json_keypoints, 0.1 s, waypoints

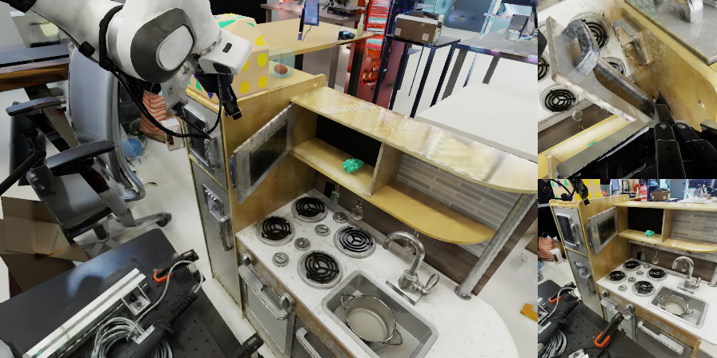R 550 226 458, 43 22 -87, 24 91 35, 0. Camera 228 -339 761, 47 64 -61, 80 -59 0
{"arm": {"points": [497.8, 199.5, 562.7, 547.5, 217.2, 454.4, 552.2, 235.3, 461.4]}}

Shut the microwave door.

{"arm": {"points": [494.2, 217.4, 499.4, 543.9, 229.3, 390.4, 548.9, 248.2, 396.6]}}
